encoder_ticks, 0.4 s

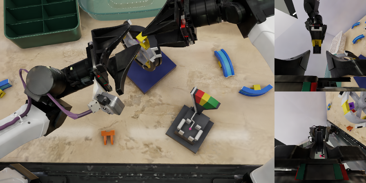R joints 20 100 101 -50 -61 55, 305 -21 332, 0 93 -37, -18 -36 -92, 30. L joints -32 79 34 66 38 60, 303 21 313, 30 -91 28, -20 -35 -92, 61. Camera -2 -2 848, 33 1 -94, 1 -100 -1
2274,3185,3200,1482,1356,2675,30,1683,2952,2440,2800,2478,2730,61

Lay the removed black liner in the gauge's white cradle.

2274,3187,3200,1482,1356,2675,16,1670,2981,2474,2799,2456,2741,62
